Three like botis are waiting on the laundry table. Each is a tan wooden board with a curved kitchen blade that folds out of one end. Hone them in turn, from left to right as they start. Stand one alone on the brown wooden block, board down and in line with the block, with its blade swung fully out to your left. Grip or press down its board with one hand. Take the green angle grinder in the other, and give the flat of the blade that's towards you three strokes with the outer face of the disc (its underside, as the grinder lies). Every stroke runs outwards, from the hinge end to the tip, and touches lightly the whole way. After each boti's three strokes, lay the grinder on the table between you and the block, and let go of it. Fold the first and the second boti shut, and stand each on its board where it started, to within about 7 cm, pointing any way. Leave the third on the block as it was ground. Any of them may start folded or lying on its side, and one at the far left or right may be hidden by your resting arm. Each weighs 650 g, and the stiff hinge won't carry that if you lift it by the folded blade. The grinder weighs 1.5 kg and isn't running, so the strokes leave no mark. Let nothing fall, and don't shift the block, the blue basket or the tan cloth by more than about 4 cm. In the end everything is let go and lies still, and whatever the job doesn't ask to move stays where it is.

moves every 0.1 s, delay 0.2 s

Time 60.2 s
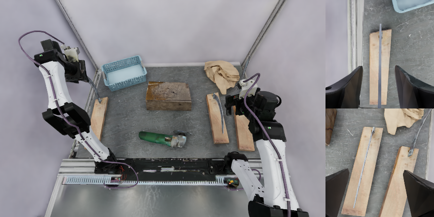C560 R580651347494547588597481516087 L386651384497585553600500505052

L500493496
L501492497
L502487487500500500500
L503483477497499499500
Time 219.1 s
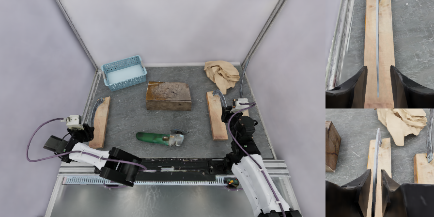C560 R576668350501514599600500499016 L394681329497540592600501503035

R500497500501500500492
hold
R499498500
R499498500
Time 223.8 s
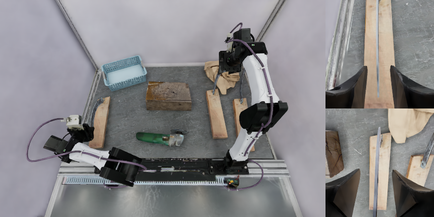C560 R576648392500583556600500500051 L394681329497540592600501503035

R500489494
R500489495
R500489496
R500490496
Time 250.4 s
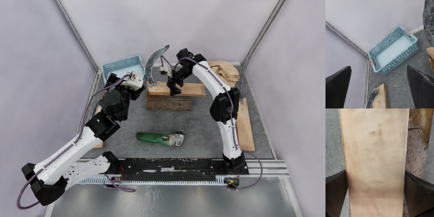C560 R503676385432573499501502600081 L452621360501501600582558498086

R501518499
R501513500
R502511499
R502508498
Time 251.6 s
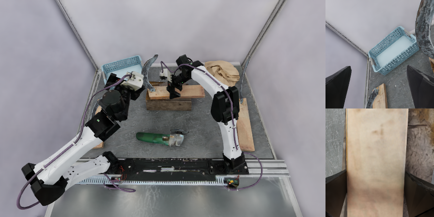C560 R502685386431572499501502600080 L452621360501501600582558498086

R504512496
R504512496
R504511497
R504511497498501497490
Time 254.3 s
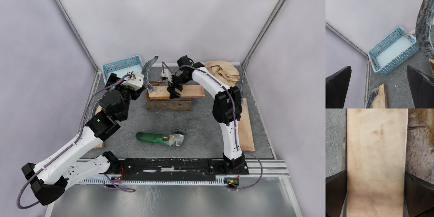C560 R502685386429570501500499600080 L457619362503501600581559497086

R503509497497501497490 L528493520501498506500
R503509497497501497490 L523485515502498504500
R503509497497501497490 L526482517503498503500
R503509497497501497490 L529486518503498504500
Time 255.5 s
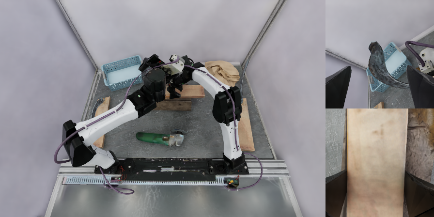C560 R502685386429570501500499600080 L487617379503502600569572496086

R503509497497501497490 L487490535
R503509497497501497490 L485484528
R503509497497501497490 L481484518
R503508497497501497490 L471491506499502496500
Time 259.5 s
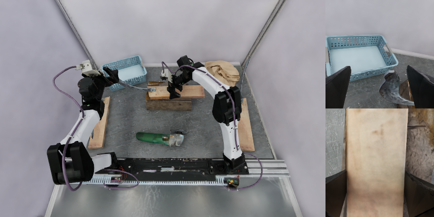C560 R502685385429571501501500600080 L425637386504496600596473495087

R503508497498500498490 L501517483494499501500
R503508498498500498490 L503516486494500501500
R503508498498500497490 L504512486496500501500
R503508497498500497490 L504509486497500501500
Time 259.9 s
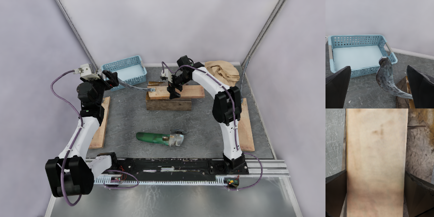C560 R502685385429571501501500600080 L424638382502498600596473498087

R503508498498500498490 L504510486497500502500
R503508497498500498490 L505509488497501502500
R503508497498500498490 L505510491497501501500
R503508497498500497490 L505511494496501501500
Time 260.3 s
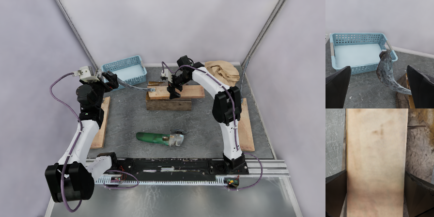C560 R502685385429571501501500600080 L424638379501498600596473499087

R503508497498500498490 L505511495496501501500
R503508497498500498490 L505511496496501501500
R503508497498500498490 L504509496497501501500
R503508497498500498490 L504508496498501501500
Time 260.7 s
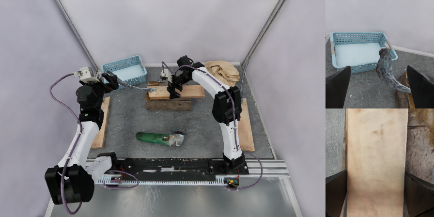C560 R502685385429571501501500600080 L425638379501499600596473499087

R503508497498500497490 L503507496
R503508497498500498490 L502505498
R503508497498500498490 L501503499
R503508497498500498490
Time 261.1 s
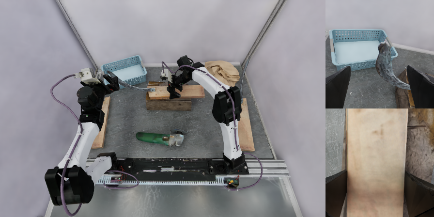C560 R502685385429571501501500600080 L425640378501500600597474499087

R502508497498500498490
R503508497498500498490
R503508497498500498490
R503508497498500498490
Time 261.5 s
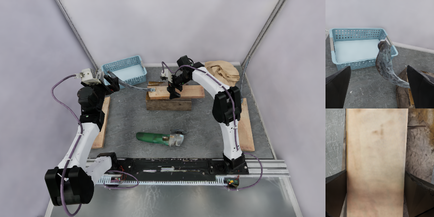C560 R502685385429571501501500600080 L426641377502501600597475499087

R503508497498500498490 L512505493497505506500
R503508497498500498490 L524510485495509512500
R503508497498500498490 L524510484495509511500
R503508497498500497490 L526514481494510515500
R503508497498500497490 L525519480492511517500
R503508498498500498490 L521521484492509515500
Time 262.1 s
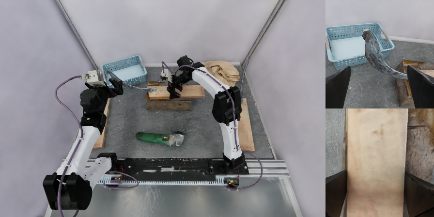C560 R502685385429571501501500600080 L432641373509503600598484491087

R503508498498500498490 L523523481491511517500
R503508497498500498490 L523525480491511519500
R503508497498500498490 L528529476490514521500
R503508497498500498490 L529531473490515523500
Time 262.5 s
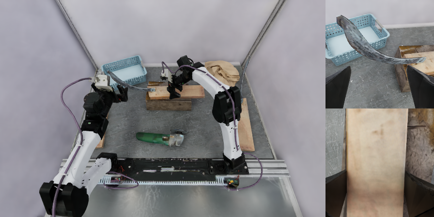C560 R502685385429571501501500600080 L440646367520511597598499480087

R503508497498500498490 L526532472490515524500
R503508497498500498490 L524533472490515524500
R503508497498500498490 L523533472490515524500
R503508497498500498490 L521533471490514524500
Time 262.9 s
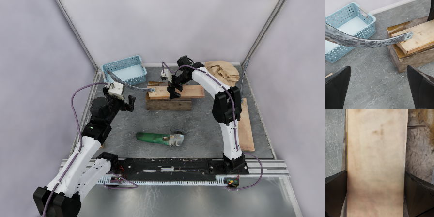C560 R502685385429571501501500600080 L452654357535524591590520460087

R503508497498500497490 L520531470490515524500
R503508497498500498490 L519529469491515523500
R503508498498500498490 L517526469492515522500
R503508497498500498490 L517522469493515521500
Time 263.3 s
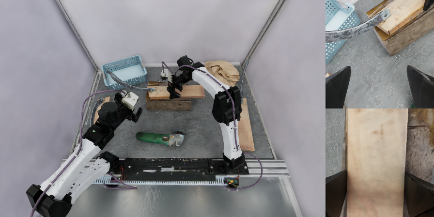C560 R502685385429571501501500600080 L459661348543537582576533445087

R503508497498500498490 L516519469494515521500
R503508497498500498490 L515517470494515520500
R503508497498500497490 L515513473495515519500
R503508497498500498490 L516511475496515518500
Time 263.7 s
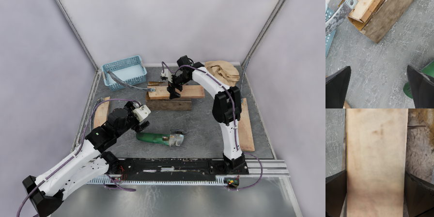C560 R502685385429571501501500600080 L466669337550551570556543429087

R503508498498500498490 L518511478497515518500
R503508497498500498490 L520514479497516518500
R503508497498500498490 L520517481497515518500
R503508497498500497490 L521519482498515518500
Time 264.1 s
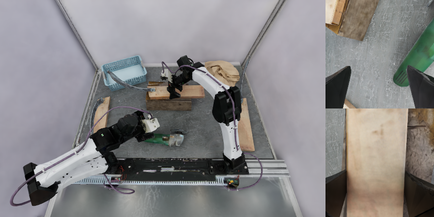C560 R502685385429571501501500600080 L472675327551563558532548419087

R503508497498500498490 L522520483498514517500
R503508497498500498490 L520518486499513515500
R503508498498500498490 L517514491500510511500
R503508497498500498490 L514509494500507508500
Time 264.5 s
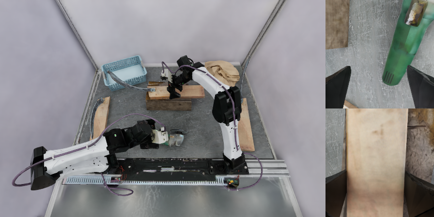C560 R502685385429571501501500600080 L479686319545577545504549413087

R503508497498500497490 L514505496501505505500
R503508497498500498490 L513504497501504504500
R503508497498500498490 L513502499501503502500
R503508497498500498490 L513499501501502501500
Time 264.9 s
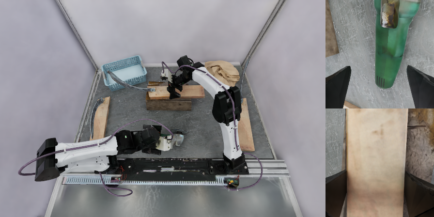C560 R502685385429571501501500600080 L480691316541581541493548412087

R503508498498500498490 L513499501501502500500
R503508498498500498490 L512499501501502500500
R503508497498500498490 L513498500501502500500
R502508497498500498490 L512498501501502500500
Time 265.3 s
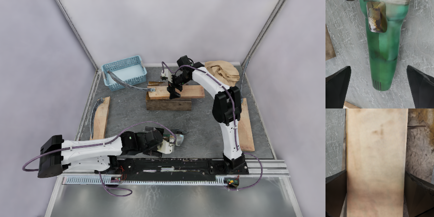C560 R502685385429571501501500600080 L481694315539583539488547413087

R503508498498500498490 L511497502
R503508497498500498490 L510494503
R503508498498500498490 L510492504501499497500
R503508497498500498490 L510492504501499497500
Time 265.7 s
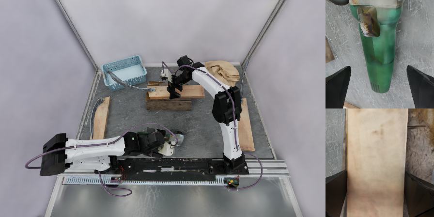C560 R502685385429571501501500600080 L482695314538584538485546413087

R503508497498500498490 L509492504501499497500
R503508497498500498490 L509492504501499497500
R503508497498500498490 L508492504501499497500
R503508497498500498490 L506494503
R503508497498500498490 L503497502
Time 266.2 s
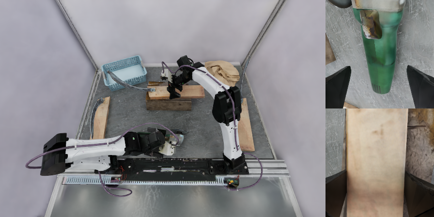C560 R502685385429571501501500600080 L484694314539583539486547413087

R503508497498500498490
R503508497498500498490
R503508497498500498490
R503508497498500498490
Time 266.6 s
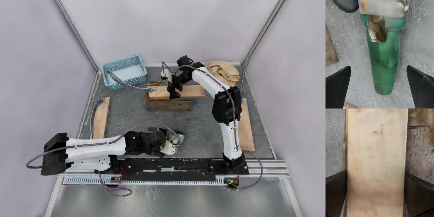C560 R502685385429571501501500600080 L485693315540583539486548413087

R503508497498500498490 L503509502500499500491
R503508497498500498490 L507518505500499500491
R503508498498500498490 L511525507500499500494
R503508497498500498490 L511528507
R503508497498500498490 L505522504
R503508497498500498490 L504519504
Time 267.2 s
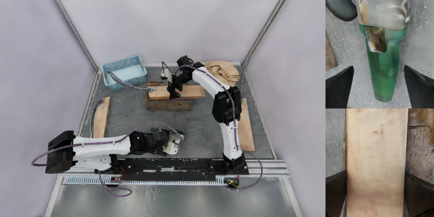C560 R502685385429571501501500600080 L489698316540583539486548413078

R503508497498500498490 L503517504
R503508497498500498490 L502519504
R503508497498500498490 L498517503
R503508497498500498490 L496515502
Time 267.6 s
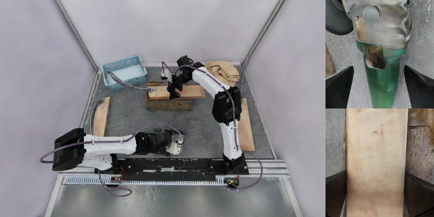C560 R502685385429571501501500600080 L492701317541582540487548413078

R503508497498500498490 L496514502
R503508497498500498490 L497515503
R503508497498500498490 L498516503
R503508497498500498490 L497515503
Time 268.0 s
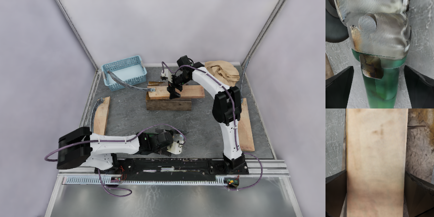C560 R502685385429571501501500600080 L493704318541582540487548413078

R503508497498500498490 L496513502
R503508497498500498490 L494510502
R503508497498500498490 L492509501
R503508497498500497490 L492508501
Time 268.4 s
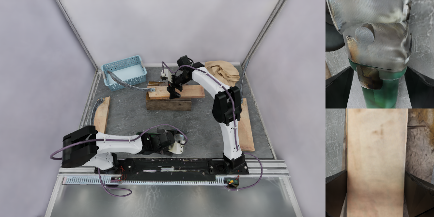C560 R502685385429571501501500600080 L495705318541582540487548413078

R503508497498500498490 L492508501
R503508498498500498490 L491508501
R503508497498500498490 L492507501
R503508497498500498490 L494505499
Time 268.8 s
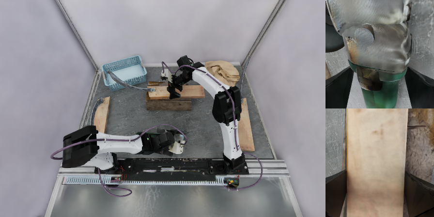C560 R502685385429571501501500600080 L494706318541582540488548413078

R503508497498500498490 L495505499
R503508497498500498490 L495505499
R503508497498500498490 L495505499
R503508497498500498490 L495505499
R503508497498500498490 L495505499
R503508497498500498490 L495505499
R503508497498500498490 L495505499
R503508497498500498490 L495505499
R503508497498500498490 L495505499
R503508497498500498490 L495505499499500502460
R503508498498500498490 L495505499499500502460
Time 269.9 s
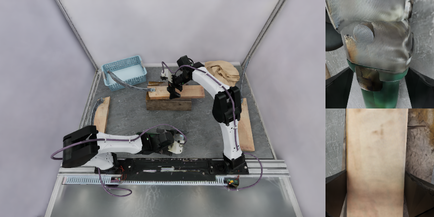C560 R502685385429571501501500600080 L494706319541582540488548413078

R503508497498500498490 L495502502501499502460
R503508497498500498490 L495502502501499502460
R503508497498500498490 L495502502501499502460
R503508497498500498490 L495493502
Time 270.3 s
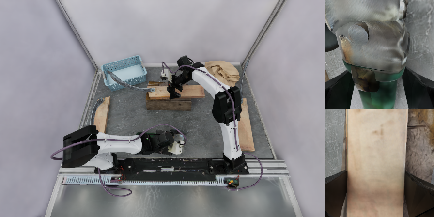C560 R502685385429571501501500600080 L494707318541583538487547413070

R503508497498500498490 L495484502
R503508497498500498490 L495471502
R503508497498500498490 L495459502
R503508497498500498490 L496459502
R503508497498500498490 L501461505503499498490
R503508497498500498490 L509462509505498494460
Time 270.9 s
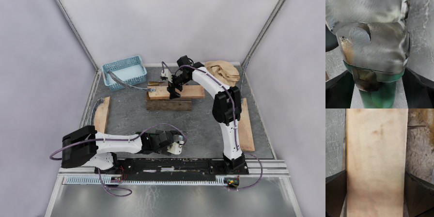C560 R502685385429571501501500600080 L490706316535587535483542411068

R503508497498500498490 L515462512507498491460
R503508498498500498490 L517462512507498491460
R503508497498500498490 L517462512507498490490
R503508497498500498490 L519463513508498490490
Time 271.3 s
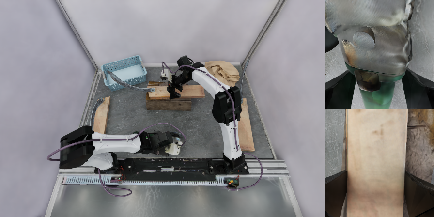C560 R502685385429571501501500600080 L488706315532589533481540410067

R503508497498500498490 L522465514508498488490
R503508497498500498490 L526468515508498487490
R503508497498500498490 L524475514508498488490
R503508497498500498490 L517485511506498492490
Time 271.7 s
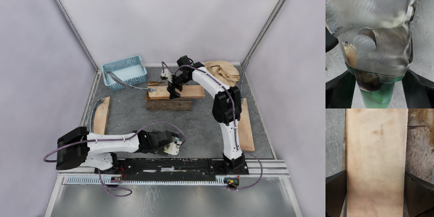C560 R502685385429571501501500600080 L488701316533588534482541411067

R503508497498500498490 L509495507505499495490
R503508497498500498490 L505500504502500497490
R503508497498500498490 L505501502
R503508497498500498490 L505501501
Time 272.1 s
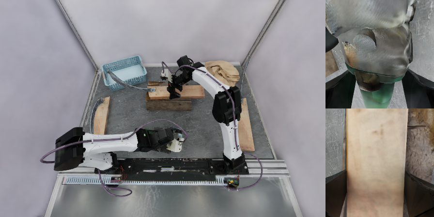C560 R502685385429571501501500600080 L491697318537585538486546412067

R503508497498500498490 L503502500
R503508497498500498490 L501503500
R503508497498500498490 L499504499
R503508498498500498490 L498505499
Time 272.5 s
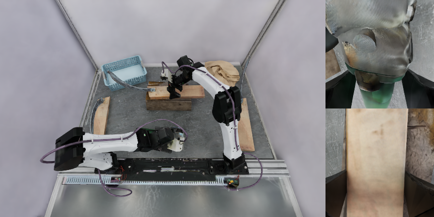C560 R502685385429571501501500600080 L493696318540583539487547413067

R503508497498500498490 L497505498
R503508497498500498490 L497505498
R503508497498500498490 L497505498
R503508497498500498490 L497504498
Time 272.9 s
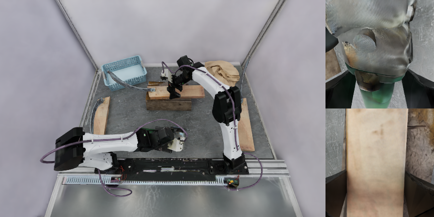C560 R502685385429571501501500600080 L493696319540583539487547413067

R503508497498500498490 L498503499
R503508497498500498490
R503508497498500498490
R503508497498500498490
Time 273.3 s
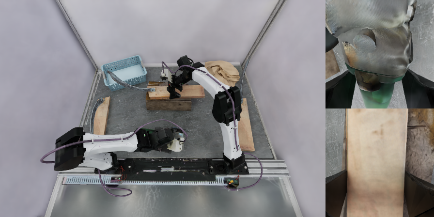C560 R502685385429571501501500600080 L493697318539583539487547413067

R503508497498500498490 L490493507499498501490
R503508497498500498490 L479486515498496502490
R503508497498500498490 L470479521497494502490
R503508497498500498490 L463473522497494503490
R503508497498500498490 L464468520497495503490
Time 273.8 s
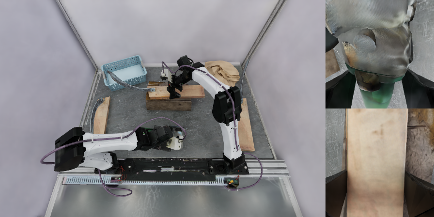C560 R502685385429571501501500600080 L489696323537584539490546412067

R503508497498500498490 L469467517496497502490
R503508497498500498490 L472465517496498501490
R503508497498500498490 L473464517496498500490
R503508497498500498490 L473464517496498500490
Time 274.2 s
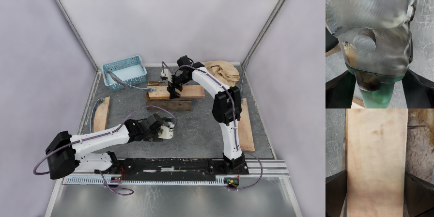C560 R502685385429571501501500600080 L476691331529587541497544410067

R503508497498500498490 L471464515496498500490
R503508497498500498490 L471464513496498499490
R503508497498500498490 L471464511496499499490
R503508497498500498490 L471464510496499498490
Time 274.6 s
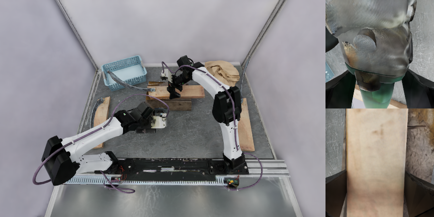C560 R502685385429571501501500600080 L465684339524588542504542409067

R503508497498500498490 L471464510497499498490
R503508497498500498490 L472465510497499497490
R503508497498500498490 L473470514496499498490
R503508497498500498490 L475475518496499498490
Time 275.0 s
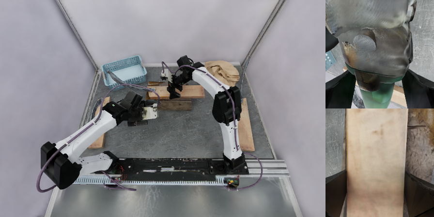C560 R502685385429571501501500600080 L452676346518589542511541409067

R503508497498500498490 L480482521495499498490
R503508497498500498490 L491489516495501498490
R503508497498500498490 L497496514494502498490
R503508497498500498490 L501498511494503497490
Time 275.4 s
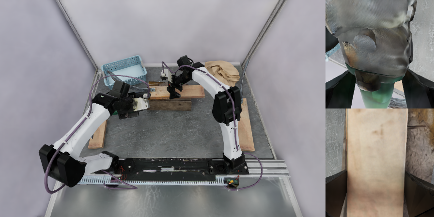C560 R502685385429571501501500600080 L443672353513590542516540410067

R503508497498500498490 L502497512494502496490
R503508497498500498490 L500496514496501496490
R503508497498500498490 L501494512497501497490
R503508497498500498490 L504493509498501496490
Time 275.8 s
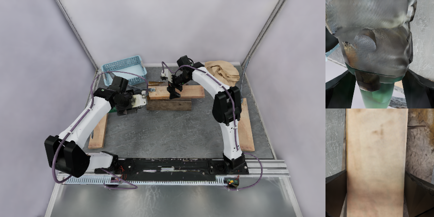C560 R502685385429571501501500600080 L440675358510592538516536408067

R503508497498500497490 L506492508498501496490
R503508497498500498490 L505492509498501496490
R503508497498500498490 L504492509498501496490
R503508498498500498490 L503492509498500496490
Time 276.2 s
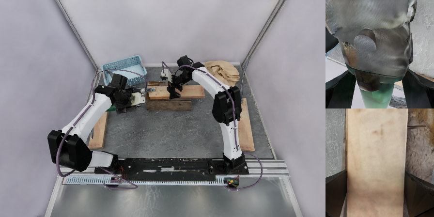C560 R502685385429571501501500600080 L438675360509593537516535408067

R503508497498500498490 L505492505498501496490
R503508497498500498490 L507491503499501495490
R503508497498500498490 L509490501499502495490
R503508497498500498490 L509490501499501495490
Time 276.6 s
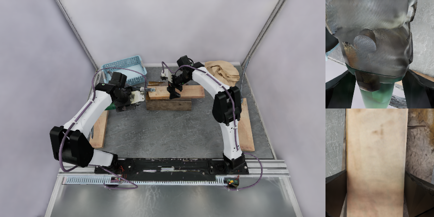C560 R502685385429571501501500600080 L437676362508593536517534407067

R503508497498500498490 L509490501499501495490
R503508497498500498490 L509490501499501495490
R503508497498500498490 L509491500499501495490
R503508497498500498490 L507495498499501496490
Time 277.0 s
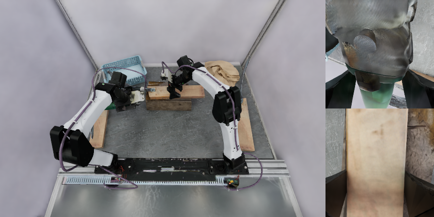C560 R502685385429571501501500600080 L438674363510592537516535408067

R503508497498500498490 L504500495497500498490
R503508497498500498490 L502504493497500499490
R503508497498500498490 L500503494
R503508498498500498490 L500502498
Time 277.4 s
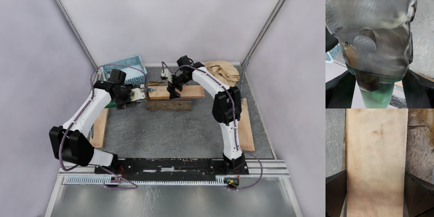C560 R502685385429571501501500600080 L439673362512593535516533407067

R503508498498500498490
R503508497498500498490
R503508497498500498490
R503508497498500498490 L500500506500499500490
R503508497498500498490 L499500512
R503508497498500498490 L498497520502498500490
R503508497498500498490 L497493526505497500490
